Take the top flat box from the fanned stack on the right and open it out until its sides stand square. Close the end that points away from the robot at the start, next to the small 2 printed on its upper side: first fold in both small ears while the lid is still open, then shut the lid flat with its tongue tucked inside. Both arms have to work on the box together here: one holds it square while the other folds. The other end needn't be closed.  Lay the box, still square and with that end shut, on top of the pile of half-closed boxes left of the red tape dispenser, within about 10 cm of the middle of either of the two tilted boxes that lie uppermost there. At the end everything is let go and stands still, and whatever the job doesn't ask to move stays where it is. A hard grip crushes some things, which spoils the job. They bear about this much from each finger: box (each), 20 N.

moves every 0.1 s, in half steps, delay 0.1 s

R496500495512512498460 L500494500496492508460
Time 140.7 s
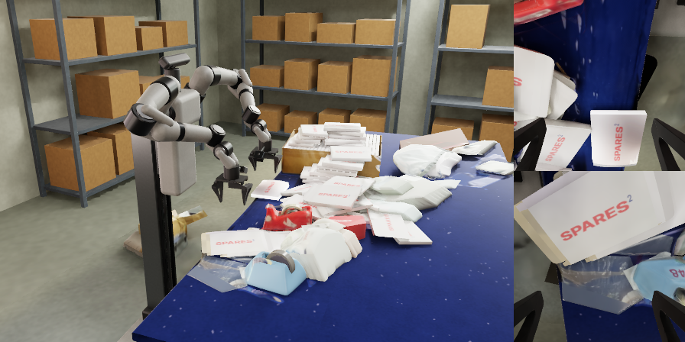C520 R477673636502600499594498467089e409586601 L509674723501600503405500531089e476585789

R491500493525522497460 L496490499493484517460
R479506484529528498460 L496488501492482520460
R473510484530528500461 L491492503493482522463
R472508482527530499478e462458512 L492490501493480522479e499482496
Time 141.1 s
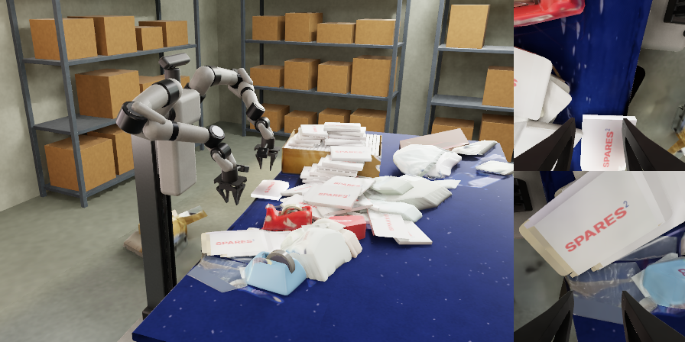C520 R476672635505599516589502454031e402584601 L509671722492600497403492522032e476584790

R472506481527530499493e463456516 L491486499493480522494e498478494
R476498481526530497500 L500478494491482516500
R479496482526530495500 L499476485489484517500
R464504490526530497500 L495480491492482518500
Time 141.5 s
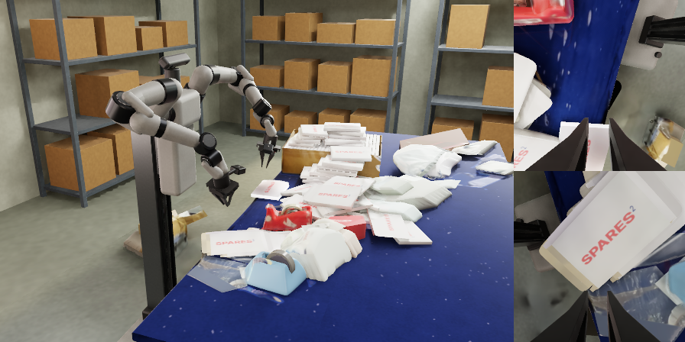C520 R471672632512593534578513439015e395576603 L507668721478597490403479510017e475581790

R461508493526530497500 L490482495492482520500
R457512499527530499500 L487482494493482522500
R459510498527530499500 L487482494493480522500
R459510504529530498500 L487482492493480522500
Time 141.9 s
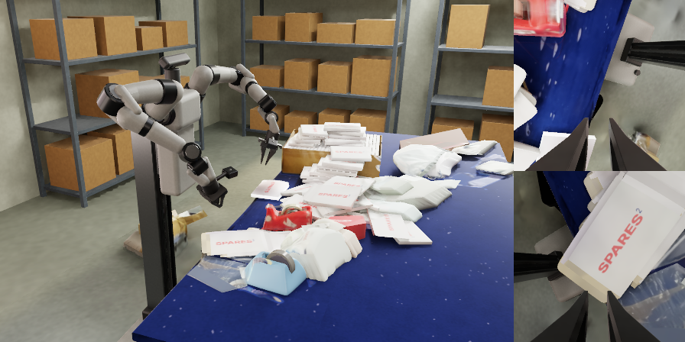C520 R464673632523584549565524428015e388571606 L506663719468593480405467501017e476581790

R459512504528530501500 L486484490493480522500
R458516509528530501500 L488484490493480522500
R460516512529530498500 L487484488492480520500
R459518515530530500500 L487484488494480519500
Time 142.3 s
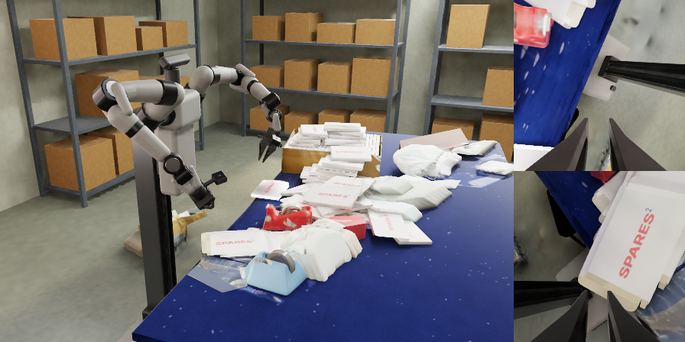C520 R457675633536572559551539423015e385569608 L503659716458586469412454491017e476581790

R461520514530530500500 L485486488495480521500
R463520520531528497500 L486486486492480520500
R461524523532528499500 L486486484492480520500
R465526521530528500500 L486486484493480522500
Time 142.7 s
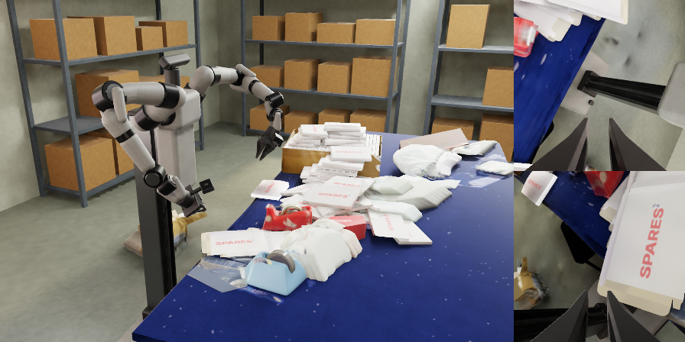C520 R450678636550558564535554423015e385571608 L500656712452577458420442483017e476581790

R470528524532528499500 L486486486493480522500
R474530529533528498500 L486486484492482520500
R475532530533526498500 L486488486494482519500
R478534527531526497500 L486488486494480519500
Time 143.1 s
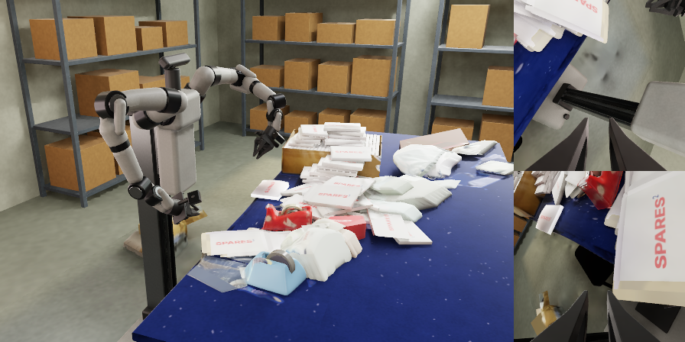C520 R445683639565544562521568430015e386578606 L497652708448568447432430478017e476582791

R482534526531528497500 L486488486493480522500
R484536527533528498500 L486490486493480522500
R488536526533526498500 L486492484492480520500
R491536522533526497500 L486490484490482521500
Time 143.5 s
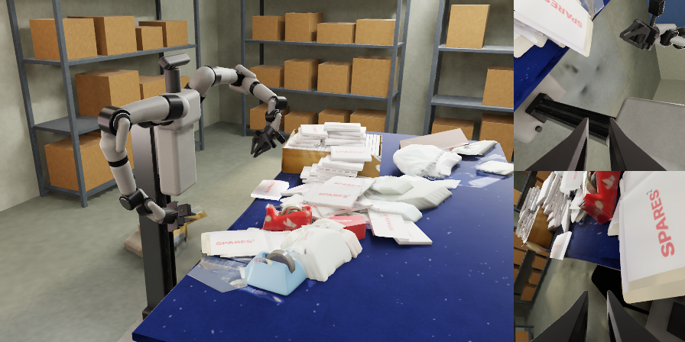C520 R442689641576531557512580441015e389588603 L495650705448559438444422473017e475582791

R493536522533528497500 L488492485492482520500
R496534518531528497500 L490494484492480520500
R498532518533528497500 L490492484490480521500
R501532515533528497500 L491492488492480520500
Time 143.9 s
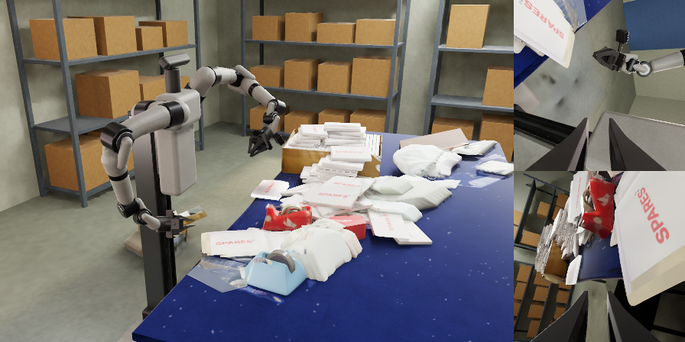C520 R441697643588517544503592460015e389603603 L492647701449546427460413473017e474582792

R499528515529526498500 L492496490493482517500
R499518515519516499500 L495498493496488512500
R498516511519514499500 L495498493496490512500
R502514506520516497500 L495494493494488513500
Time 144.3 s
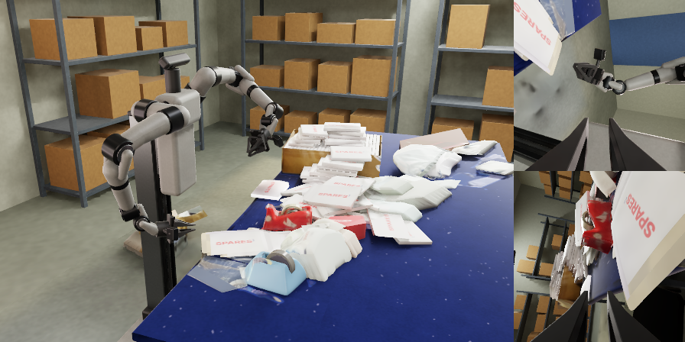C520 R441701644594509532499597475015e388612604 L491646699453538420472408473017e473582793

R501514508518516498500 L494496494494488513500
R498512511515512501500 L497500497497492510500
R499510509515512501500 L495498493496492508500
R502510506516514498500 L495496493495490510500
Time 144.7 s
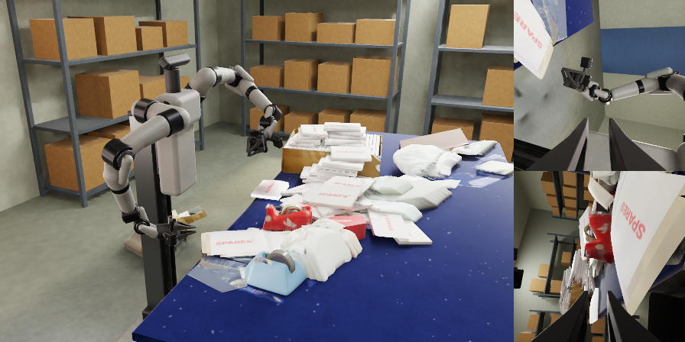C520 R442703644597505523498599485015e388616605 L490646698456533416480406474017e472582793

R501512508518516498500 L492496495494490513500
R499512509516514498500 L494498496495492510500
R499506509511508500500e481514507 L494498496496496508500
R500502506e484506504 L497498497
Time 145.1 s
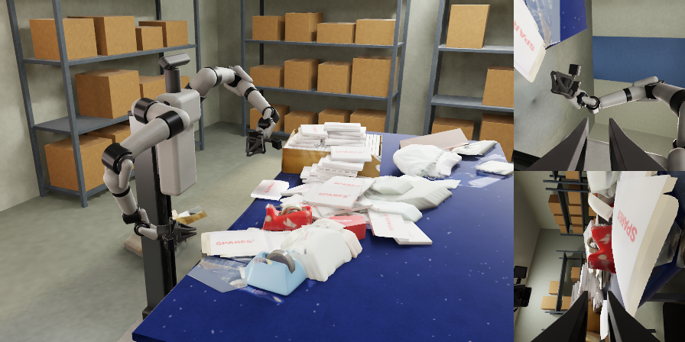C520 R443705644599501514500600494015e387620606 L490645697459528413487404475017e471582794

R490502512 L499498498
R486506509 L499498498
R493506505 L497496497
R495504504 L497498499
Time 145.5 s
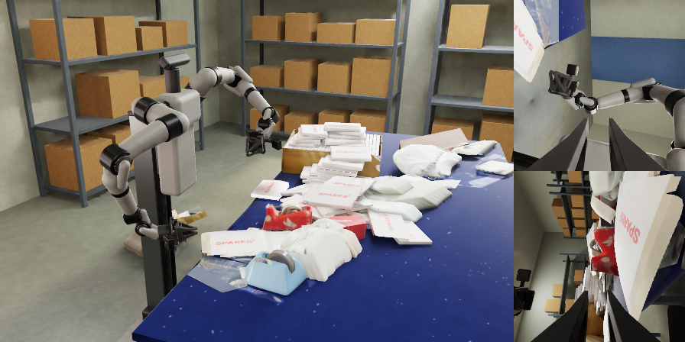C520 R443705644599500513500600496015e385621607 L489645697459527413488404476017e471582794

R495504504
R497502503
R497502503
hold
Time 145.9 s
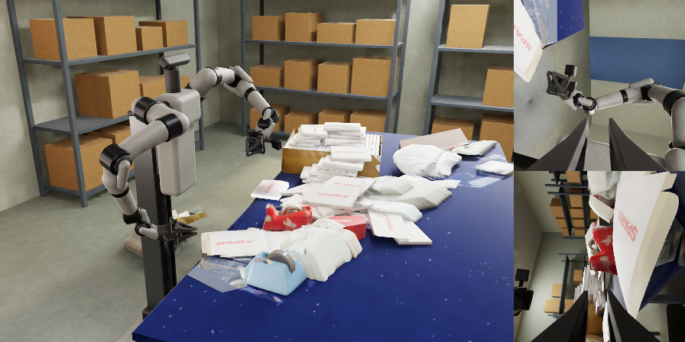C520 R442705645599501513499600496015e385621607 L489645697459527413488404476017e471582794

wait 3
R504530505511498500500
R509558507522498503500
R515552507520502501500
R533526509510504498500
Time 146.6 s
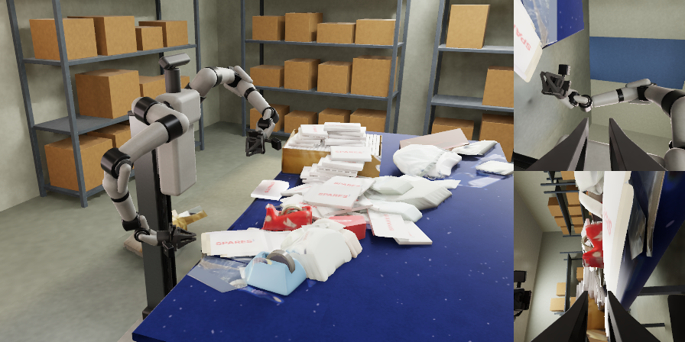C520 R442713645599502516497600505015e385625608 L489645697459526413489404476017e471582794

R544512510e489522510
R537504502e486512507
R522498509
R515504512
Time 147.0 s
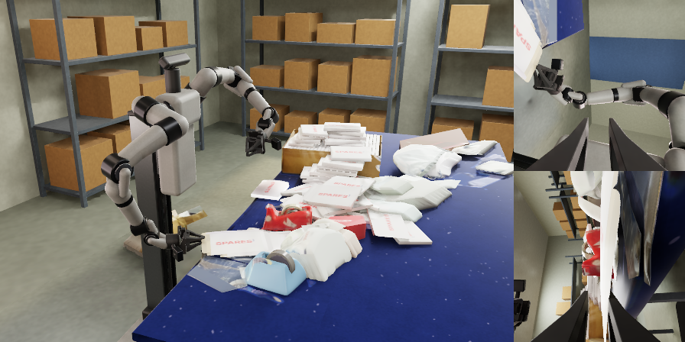C520 R449715646599501514498600507015e384630610 L489645697459526413489404476017e471582794

R527498505
R531494504
R529494504
R522494503e487506505
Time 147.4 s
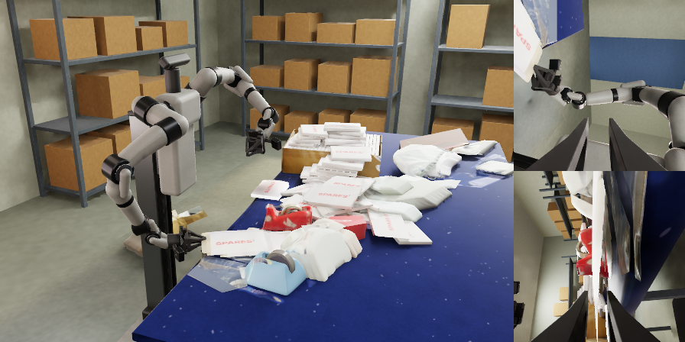C520 R451716647599503514496600508015e384631611 L489645697459526413489404476017e471582794

R520494501e483506506
R509498507
R500504506
R513498500
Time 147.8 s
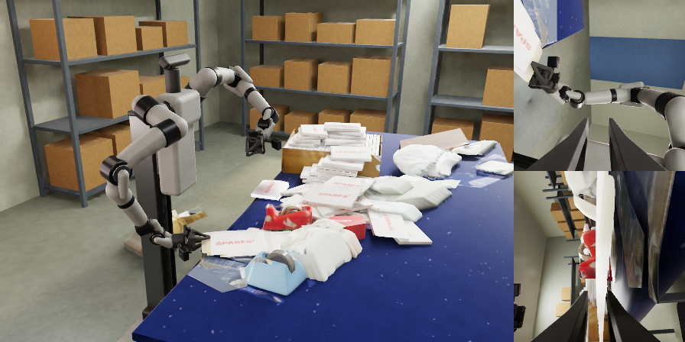C520 R454716648599502514497600508015e382632612 L489645697459526413489404476017e471582794

R515496499
R513496500
R511496500
R509496501
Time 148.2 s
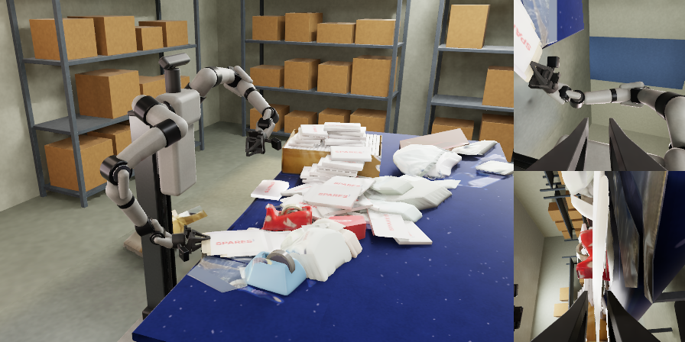C520 R455716648599503514496600508015e382632612 L489645697459526413489404476017e471582794

R509494501
R508496499
R508496499
R506496500
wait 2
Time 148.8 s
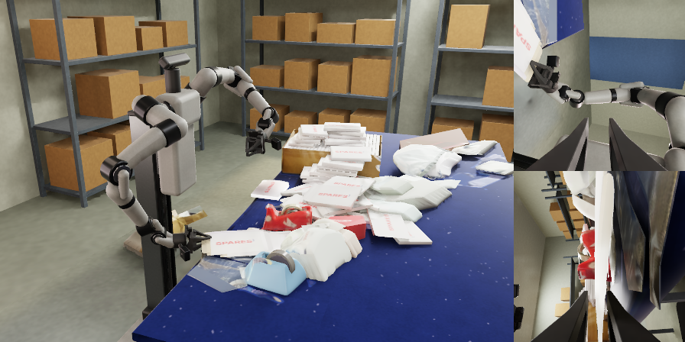C520 R456716648599502514497600508015e383632612 L489645697459526413489404476017e471582794

hold
hold
R500500500500500500490
R500500500500500500490
hold
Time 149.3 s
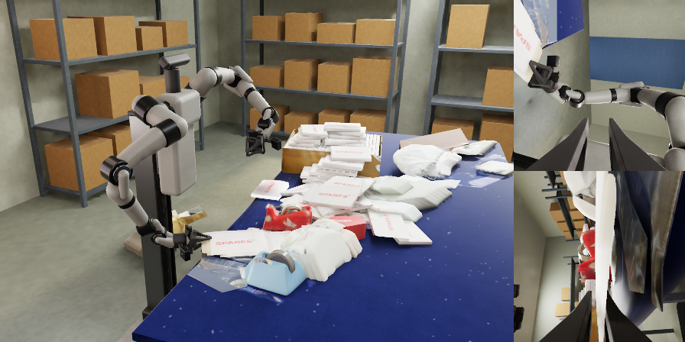C520 R456716648599502514497600508006e383632612 L489645697459526413489404476017e471582794

hold
hold
hold
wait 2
R499488498
